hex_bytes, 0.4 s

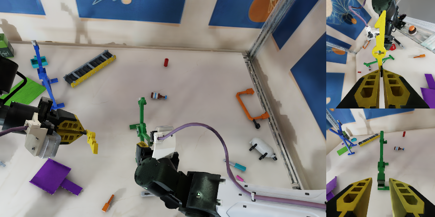R 30 561 236, -30 49 82, 95 18 24, 33. L -132 443 210, 86 51 7, -30 61 -74, 3. Camera 699, 10 84 54, 99 -12 0

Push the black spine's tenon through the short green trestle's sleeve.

8317E590A82680E807A26800800800800800800FFF
